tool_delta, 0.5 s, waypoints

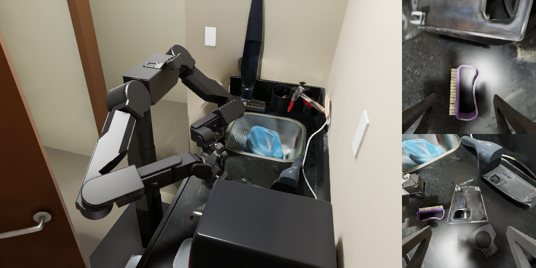R 75 759 844, 65 64 41, 53 0 -85, 99. L 67 891 1001, 29 90 -33, -75 0 -66, 75. Base. Camera 959, 0 56 83, 100 0 0

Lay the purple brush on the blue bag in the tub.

R500500500500500500501 L495503502500499501499 B500500500
